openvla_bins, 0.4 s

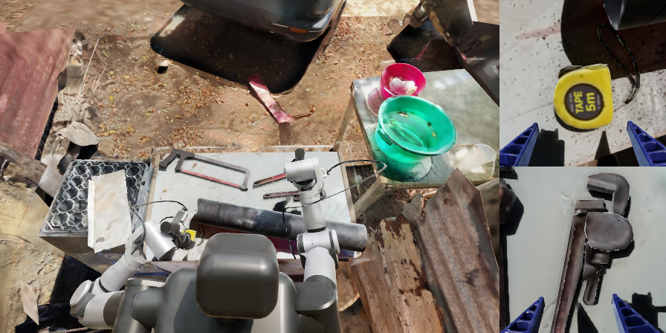R 236 106 1210, 23 30 93, 36 86 -37, 61. L -280 301 1120, 8 21 97, 94 30 -14, 81. Camera 1208, 0 -45 -89

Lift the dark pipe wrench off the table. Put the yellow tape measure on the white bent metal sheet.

131 130 137 121 137 153 150 128 128 128 128 128 128 199
